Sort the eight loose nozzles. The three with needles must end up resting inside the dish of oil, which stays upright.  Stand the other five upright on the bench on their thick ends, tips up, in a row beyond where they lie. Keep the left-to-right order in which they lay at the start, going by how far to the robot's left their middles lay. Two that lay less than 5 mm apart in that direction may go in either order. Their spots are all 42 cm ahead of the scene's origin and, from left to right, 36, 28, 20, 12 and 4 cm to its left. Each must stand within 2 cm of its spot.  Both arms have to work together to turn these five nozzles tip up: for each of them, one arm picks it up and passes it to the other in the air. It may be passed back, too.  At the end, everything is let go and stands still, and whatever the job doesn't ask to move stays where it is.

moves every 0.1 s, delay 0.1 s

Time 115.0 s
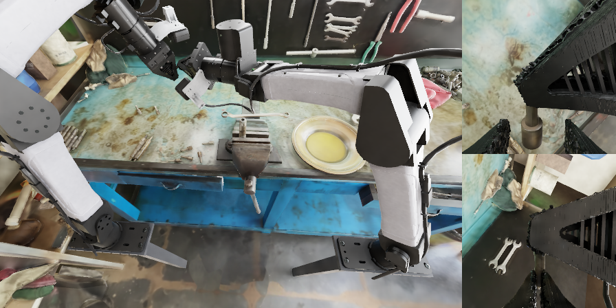C556 R462573378414515549469408474006 L456578371529593523561501420042

R518510490 L462516486
R522499489 L459520490
R530479496493506505495 L470536492500506502500
R538465504485512508495 L483551492498511507500
R551460510471522511495 L502560489497516511500
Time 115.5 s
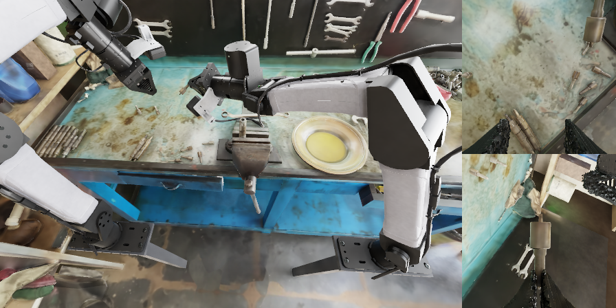C556 R467585374415523548464409480006 L441584365526594524563502422042

R562469512458530511495 L510562488497518514500
R570485510449536512495 L517560487498518515500
R573497508444540512495 L517560488498516516500
R575501505444543514495 L517563489498513515500
R577498502446546516495 L516567489497510515500
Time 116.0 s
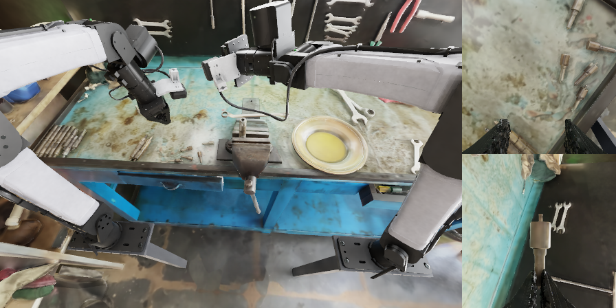C556 R489572379431537563482408534006 L448607357516598513542505409042

R580498495449549517495 L512565492497507513500
R582498491451551518495 L508558495498504510500
R583503485454553519495 L502544499499500507500
R585507480455554519495 L498534500499498505500
R587513474458556518495 L496524500499497504500
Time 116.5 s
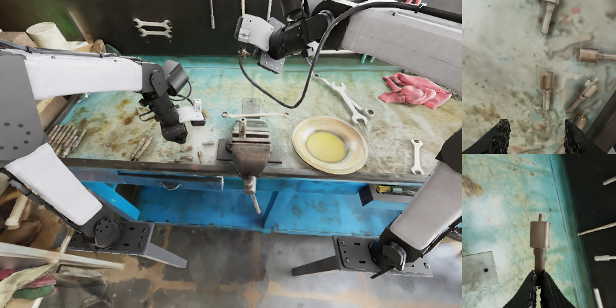C556 R516572381459563566532443575006 L455625354508599509531506405042

R587514469460557518495 L494520497498498504500
R589521463463558517495 L493518494497498504500
R589524458466558517495 L492518492496498504500
R587534452471554514495 L492518491495498505500
R583547447472549512495 L492517491495498505500
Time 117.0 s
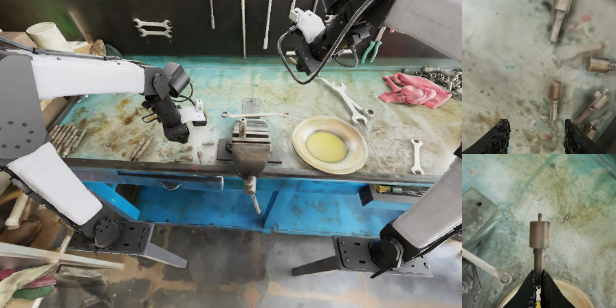C556 R548579375483583553586486549006 L456626356509599512531509405042

R572558445479534508495 L493515493496498504500
R562562449486521505495 L495509495497499503500
R550565455494510503495 L497504498
R539563466500503503495
R527564478504499503495
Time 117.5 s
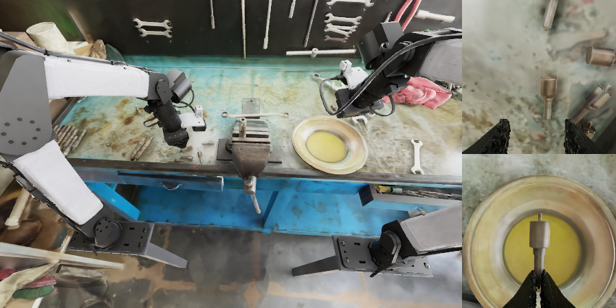C556 R576603356496593536599498515006 L454630354505600508532506406042

R519565486505497502495
R509557496506496502495
R504548504507497502495
R501532511507497502495
R500526510504498501495
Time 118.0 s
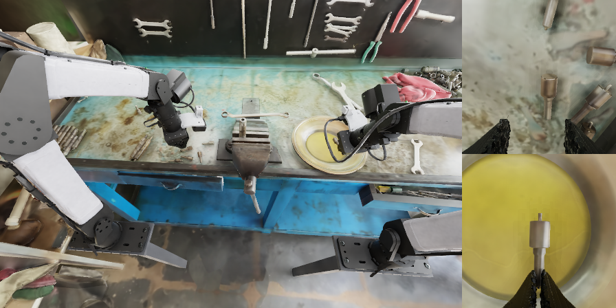C556 R585630345496593536599499514006 L454630354504600508533506406042

R499514506
R499508503
R499507499
R499508495496499501495
R499509493495499501495
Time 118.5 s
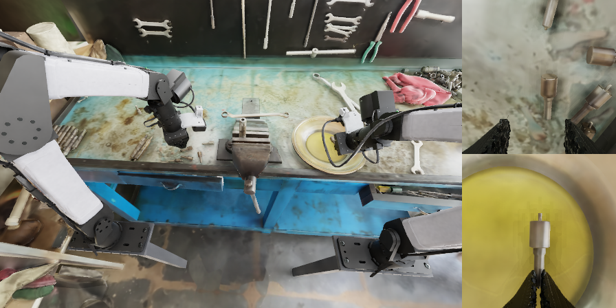C556 R585634350495590543599498515006 L454630354504600508533506406042

R499510492494499501495
R499509492495500501495
R500506493496500501495
R500503494497500501495
R500503494497500501495
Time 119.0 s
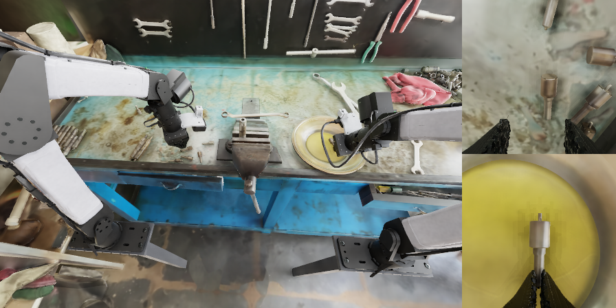C556 R585636349494591542599499515006 L454630354504600508533506406042

R500503494497500500495
R500503495
R500502497
R500501498
hold
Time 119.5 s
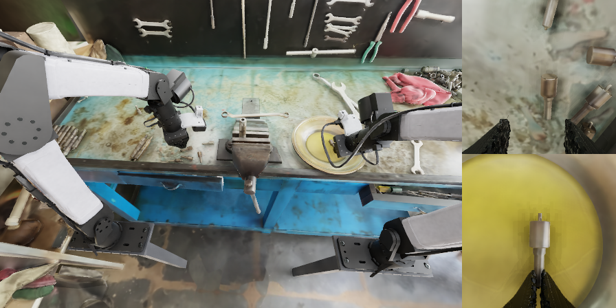C556 R585637348494592540599500515006 L454630354504600508533506406042

hold
hold
hold
R500499501500500500523 L500505499498500501481
R500499501500500500523 L499510498496500502481
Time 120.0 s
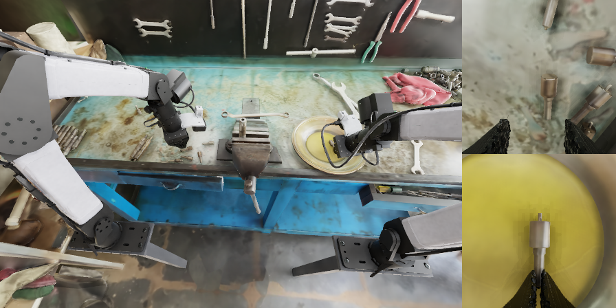C556 R585637347494592539599500515008 L454631354504600508533506406037

R500491502500500500516 L498516496494499503490
R500483502 L498518496494499503500
R501459506 L499515497495500503500
R501435514503500500500 L499512498496499502500
R501416522505500500500 L500507499
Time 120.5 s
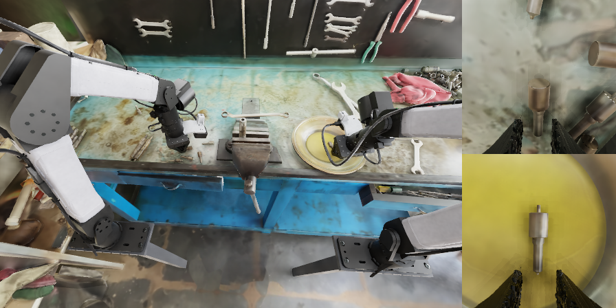C556 R585636346494594534599501515027 L453637352500600500532500405024

R502413520504500500500 L500503501
R503435509
R503456499 L501500502
R502479492496501500500 L501500502
R502488492
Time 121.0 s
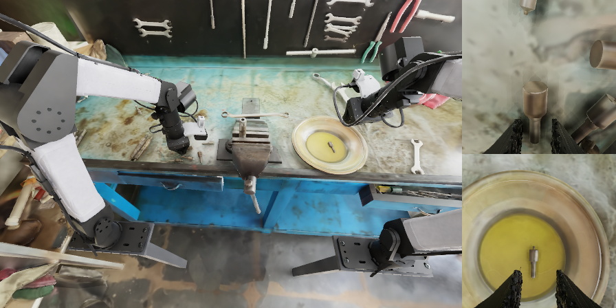C556 R585609356493591541599500516027 L452639351499600498532498405024

R502491496 L501500502
R502489501 L501500502
R502488503503501500500
R502488505504501500500 L501500502
R502488505504501500500
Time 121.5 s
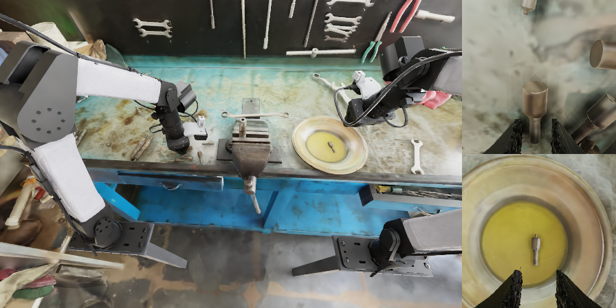C556 R585608353493593536599501516027 L452639351499600498532498405024

R502490504503500500500 L501500502
R501492502
R500495501 L501500502
R499497499 L501500502
hold
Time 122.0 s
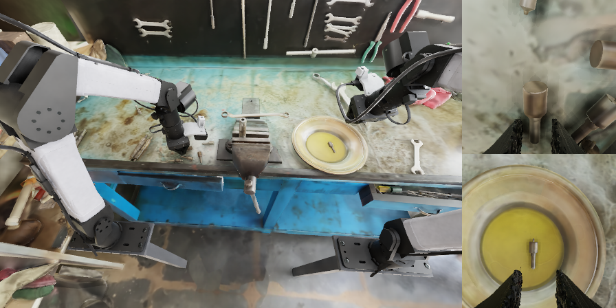C556 R586606354493592538599501515027 L452639351499600498532498405024

hold
hold
hold
hold
R498493502 L501500500500500500477
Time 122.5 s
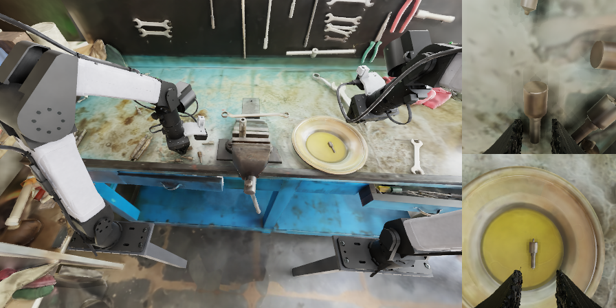C556 R586605354493592539599501515027 L452639351499600498533498406024

R497486505 L501499500500500500477
R488466514 L500499499500501500492
R480452521 L500499499500500500495
R462449528504486496500 L499499499500500500495
R448458528508473492500 L500499499500501500495
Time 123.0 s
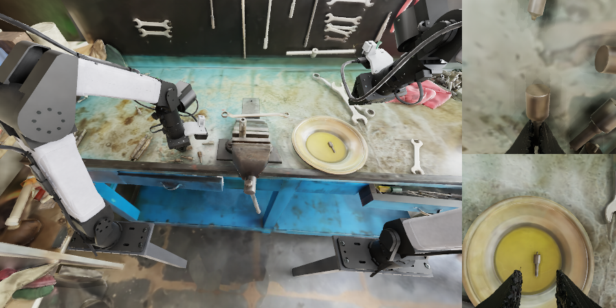C556 R581589360491588546598500519027 L453639352499600499533500406006

R441475525512460486500 L501492501502501499495
R438483527517453482500 L502485503504501498495
R435488531523450479500 L501469509506499496495
R430487538529447480500 L501452516507498495495
R425485541535447480500 L498437521508496494495
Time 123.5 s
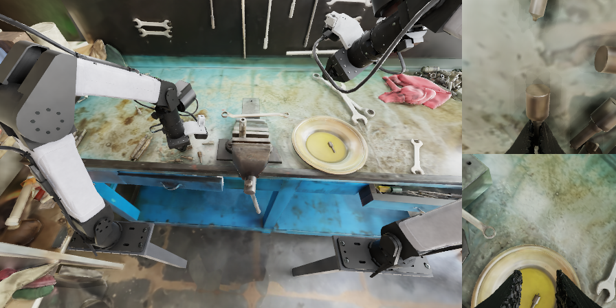C556 R561576366480582554579481558027 L453639352500600500533500406006

R421484542539447482500 L493431521506495494495
R415485540543447483500 L487434514503494494495
R411489537545448483500 L484438508500494494495
R405496532548450483500 L484440506500494493495
R402502527549452483500 L485438506500494492495
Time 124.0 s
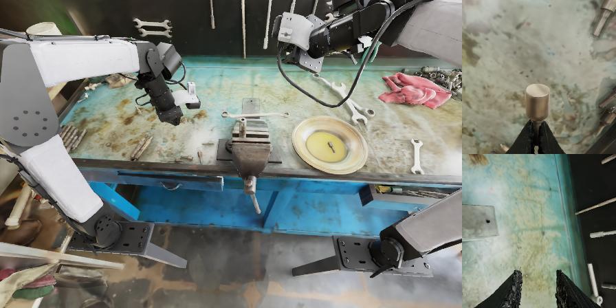C556 R530568377454560565516433573027 L450616365506599511543508410006

R398505521550455485500 L486437506501494490495
R396503517552457487500 L488437506502494490495
R394502510551462491500 L491439505502493489495
R394498505550466494500 L495441505501492488495
R400490499546472498500 L504445505501489486495
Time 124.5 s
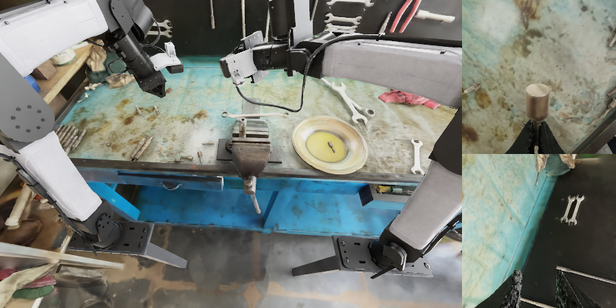C556 R493574381429539558470408525027 L444593374514597520553510416006

R408487494542477501500 L511451505501486484495
R432488494532485503500 L520469497498488486495
R451493496523490504500 L525481492497490488495
R472497501514495503500 L520492491496494491495
R483499504509498504500 L516496492497497494495
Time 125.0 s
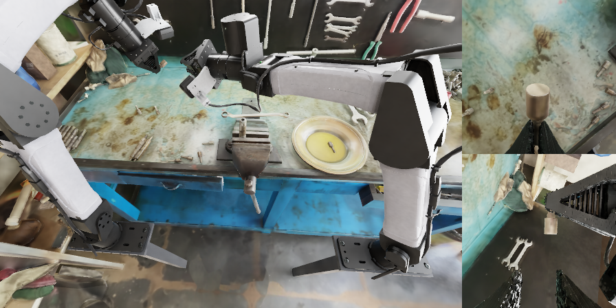C556 R465572377416521549466408481027 L446577377523593528566506425006

R489503505506499503500 L510496495499499495495
R490506504504499503500 L507496496499499496495
R490508504503499503500 L507496496499500497495
R490508504502499503500 L507496496500501497495
R491507503502499503500 L506496496500501497495
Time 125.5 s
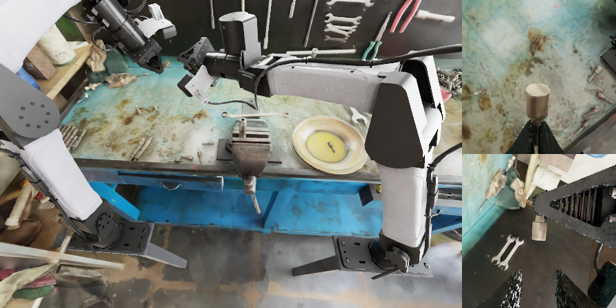C556 R464570377415518550467409476027 L448577377524593527569503427006

R493503501501499503500 L505496497
R495496499502499503500 L502496498
R497493499 L501497498
R499495499 L500497499
L499497499
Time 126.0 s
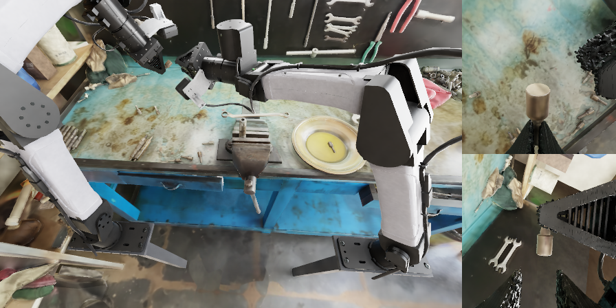C556 R462573378414515549469409474027 L450577376527593526568501427006

L499497499
L499497499
L499497499
L499497499
L499497499
L499498499
hold
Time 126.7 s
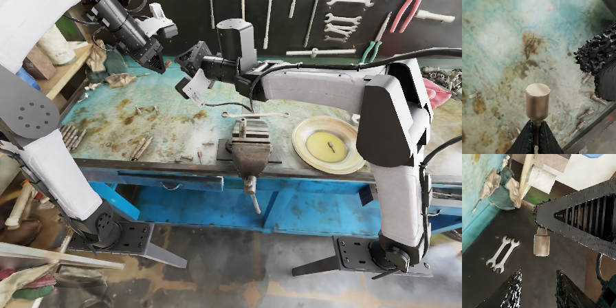C556 R462572378414514549470408473027 L450577376527593527568501427006

hold
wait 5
L506502498499502501495
L513502495499504501495
L520502492499506501495
L523502490499508500495
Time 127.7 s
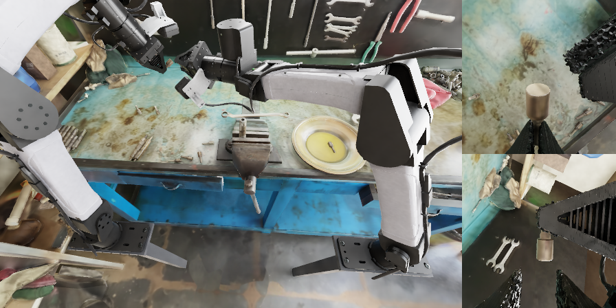C556 R462572378414514549470408474027 L451576375528592527567502426006

L517502492499506501495
L512502495500504501495
L506502497
L503502499
hold
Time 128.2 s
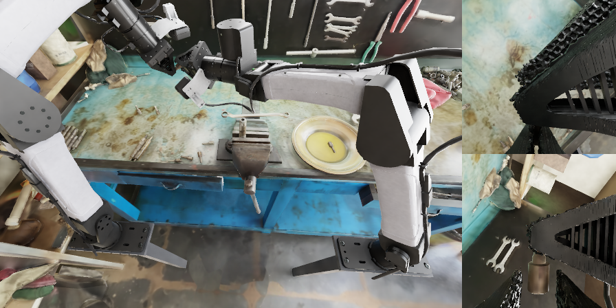C556 R462572378414514549470408474027 L458576372529592525562501421006

hold
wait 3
R500500500500500500472
R500500500500500500472
R500500500500500500487
R500500500500500500487
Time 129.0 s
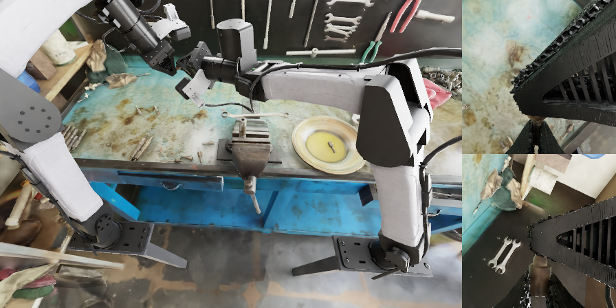C556 R462572378414515549469408474013 L458576372529592525561501421006

R500500501500500500487
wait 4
L499501501500500500529
L499501501500500500529
L500500501500500500521
hold
R500498500
R500498500
R500498500497501502490 L498499501500500497500
R500498500493501505490 L495498501499499494500
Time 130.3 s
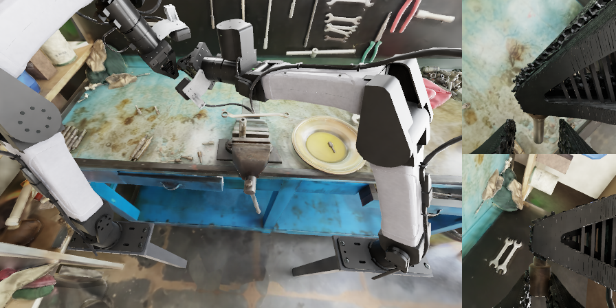C556 R462573378414516549469408475013 L458577372529593524561502421034

R500498500482503511490 L494495499499500487500
R500498500472505516490 L495490497499501479500
R500498500463506522490 L497481497499501472500
R500498501456508525490 L502473498499501468500
R500498501452508528490 L508470500498498468500
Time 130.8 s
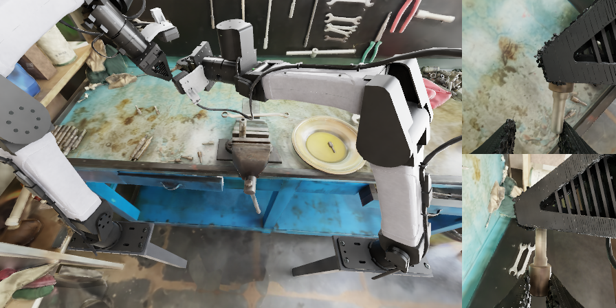C556 R462573378414516549483402502013 L453577372542588521563489423034

R500498500450508529490 L510472501496496469500
R500499500449509529490 L511473504493493473500
R500499500449509529490 L511473506491490475500
R500499500449509529490 L514475508489487480500
R500499501449509530490 L516476512488486483500
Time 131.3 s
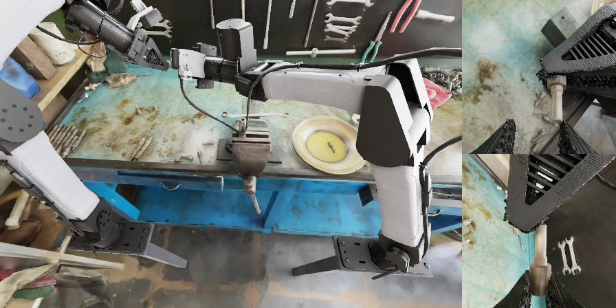C556 R462573378414516549517419557013 L454571372563575519563465430034

R500498500451508528490 L516481515487485487500
R500498500454508527490 L514489517486485491500
R500498500464506521490 L513496513487488493500
R500498501473505516490 L512498508489491495500
R500498501483503510490 L508499504492494497500
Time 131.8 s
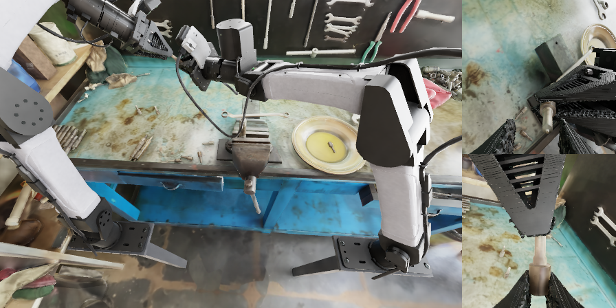C556 R462573378414516548541465584013 L457566377566571522569453445034

R500498500490502506490 L505498504495496497500
R500497501495501504490 L503500503496497498500
R500497501 L503501503496498498500
R500497501 L503501503497499498500
R500497500 L503501503497499499500
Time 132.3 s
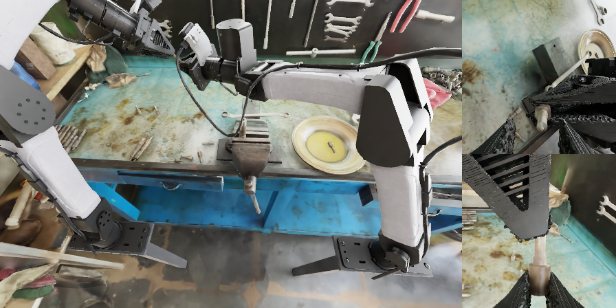C556 R462573378414517548545481587013 L458566377567571522570449450034

R500497500 L502501501
R500497500 L502500500
R500497500 L501500498
R500497500 L501499498
R500497500 L501499498
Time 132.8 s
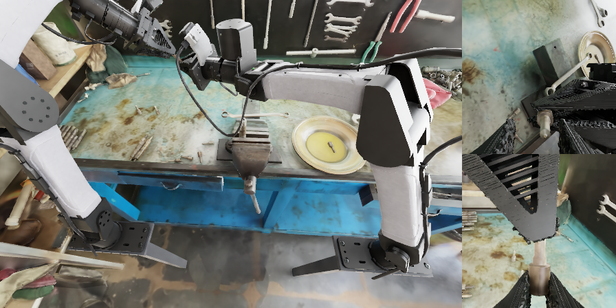C556 R462573378414517548545482587013 L458566378567571522571448453034

R500497500
R500497500
R500497500
R500497500
R500498500
R500498500
R500498500
hold
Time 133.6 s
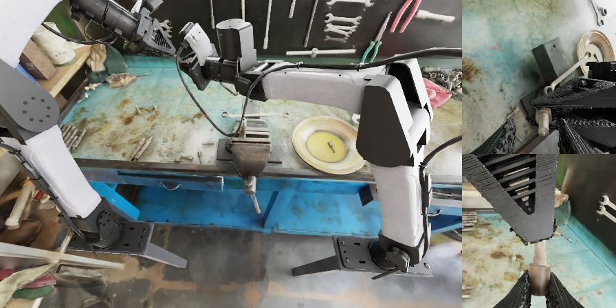C556 R462573378414516548546482587013 L458566378567571521571447453034

hold
hold
hold
hold
hold
L500500500501500500466
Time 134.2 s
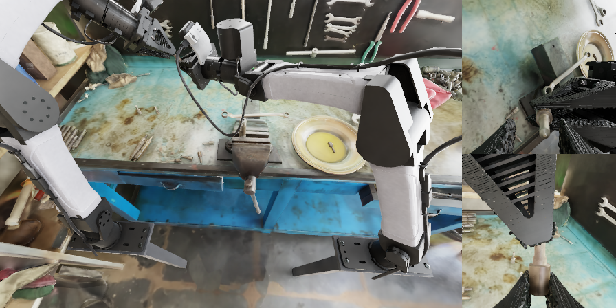C556 R461572378414516548546482587013 L459566378567571521571447453034

L500500500501500500466
L500501500501500500487
L497502502
L497502502501499501495
L497502502
L497502502
L497502502
L497502502
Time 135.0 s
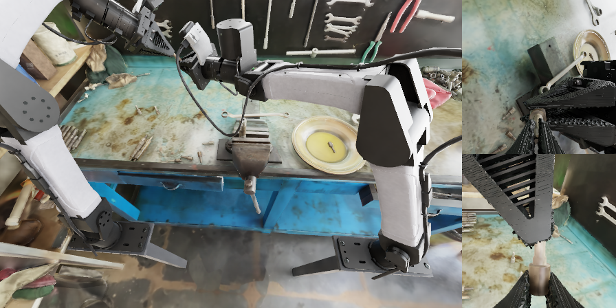C556 R462572378414516548546482587013 L459565377569570520569446452005

L497502501
L498501501
L498501501
hold
hold
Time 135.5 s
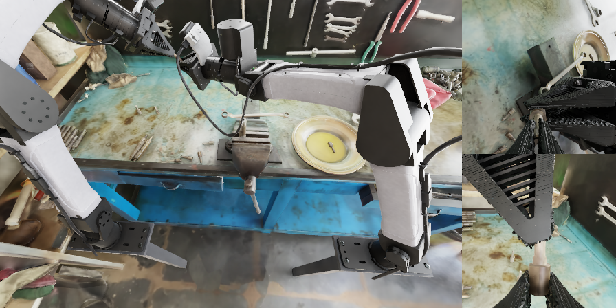C556 R462572378414516548546481587013 L460566378569570520569446452005

R500499500500500500523
R500499500500500500523
R499499499500500500519
L503496498
L504495498
L504495498
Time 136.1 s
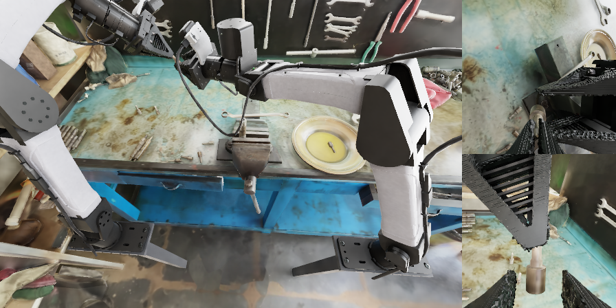C556 R462572378414515549546481587035 L458567378566572521572449453006

R506501496 L496498502
R513499492 L488500506
R531498488500502499500 L474511517500498502495
R548490486502504499500 L463522527499495507495
R565477501507511500500 L465546535499490518495
R577469522511518500500 L470565538499486528495
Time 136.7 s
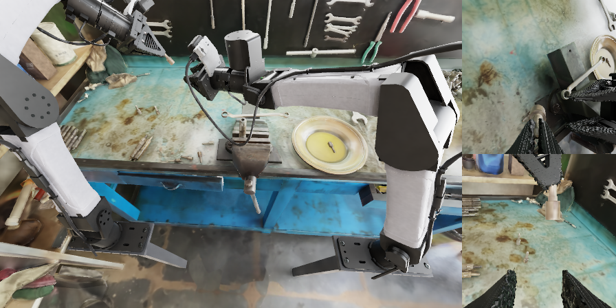C556 R469578373415522549546483587035 L450570384563573526575452455006

R581473543513522499500 L476580538500483534495
R580486553512524496500 L481588540501480536495
R575496558509521494500 L484590538502480532495
R572501559507519493500 L483586536504480529495
R566501557506515494500 L484575530505484521495
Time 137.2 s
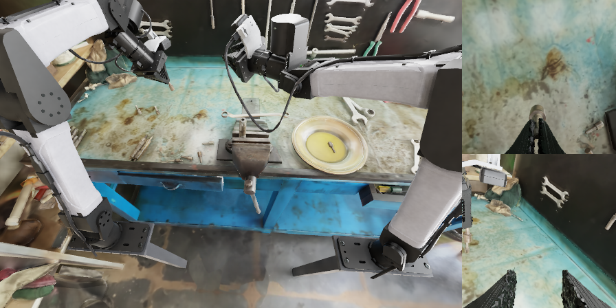C556 R497571389429516569564474572035 L444600392527592530593483468006

R559502556505512495500 L486566526506487515495
R541503546504508496500 L489556519506491509495
R527509534501504496500 L493550514505493506495
R511512518500501496500 L496541510502495504495
R503510510499499497500 L498536509499496504495
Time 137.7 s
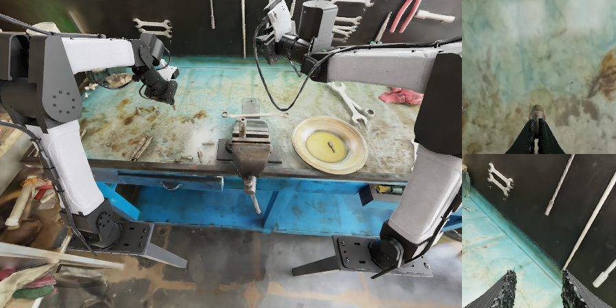C556 R518569408442514580574468559035 L440623396511594533597497476006

R499510506499499497500 L498528507498496503495
R500510506498499498500 L498523503498497503495
R500512506498499497500 L498516502499497503495
R500512506498500497500 L498512502499497503495
R499512504498500498500 L498513500498497503495
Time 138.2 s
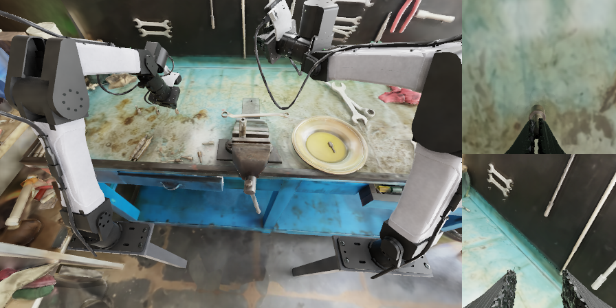C556 R518569408441513580573467560035 L440629397510594533597497477006

R500510502 L498513499498497503495
R501506501 L498513499498497503495
R501503501 L498513499498497503495
L498512499498497502495
L499508499498498502495
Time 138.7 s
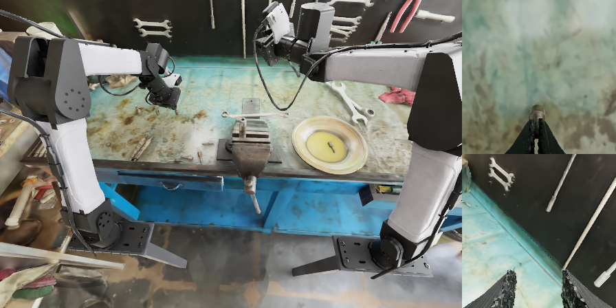C556 R518572409441515579572466560035 L440631398509594532598499478006

L499503499
L499502499
L499502499
L499502499
L499502499
L499502499
L499502499
hold
L499502499
L499502499
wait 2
L499502499500500500537
L499502499500500500537
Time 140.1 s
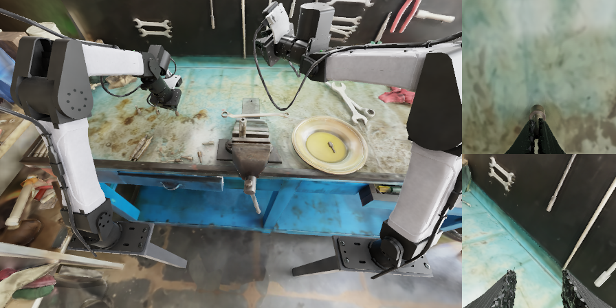C556 R518572409441516579572467560035 L440632397507595532598500479011

L500500500500500500525
L500494501
L501492501
L501492501
L500485498
L500478496
L500463488501502499500
L500449480502503499500
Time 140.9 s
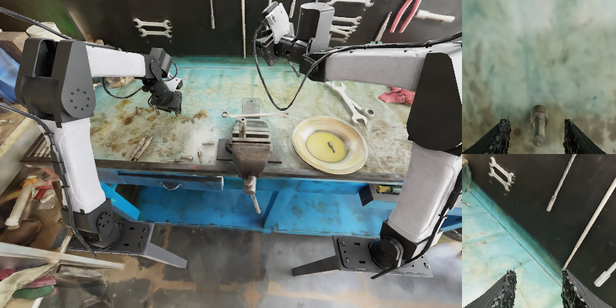C556 R518572409441516579572467560035 L439634396506595530598500480041

L508445464501520503500
L516451448500537507500
L524470433496553511500
L528485426494561513500
L530496425493565514500
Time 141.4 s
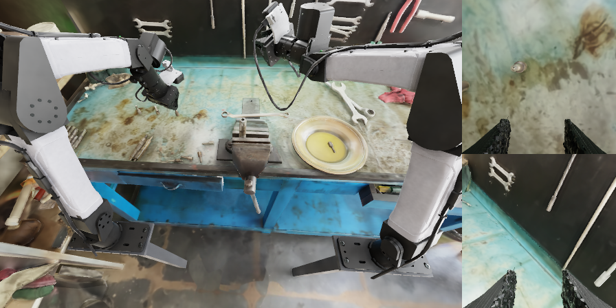C556 R518572409441516579572467560035 L443618383508595530586508450041

L530500427494567513500
L530504429495568513500
L529508431495567512500
L527519439495563511500
L524528446495559511500
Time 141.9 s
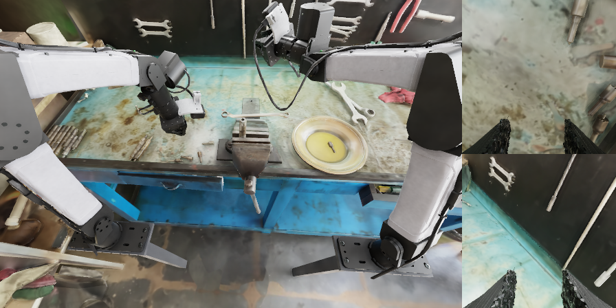C556 R518572409441516579572467560035 L455620360509598517529514405041

L516527464497542508500
L511523481499527504500
L506513496501513500500
L503509500501507500500
L502506499500504500500
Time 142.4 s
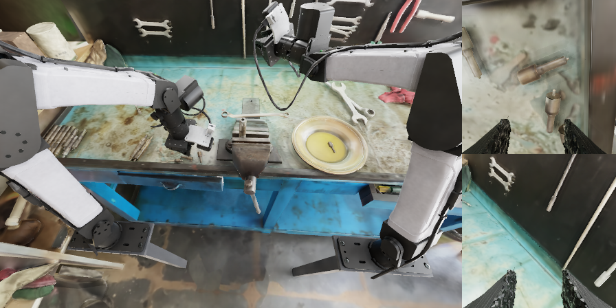C556 R518572409441516579572467560035 L462629345506599508479509403041

L501505498499503500500
L500505497499503501500
L500505496498503501500
L500505496
L500504497
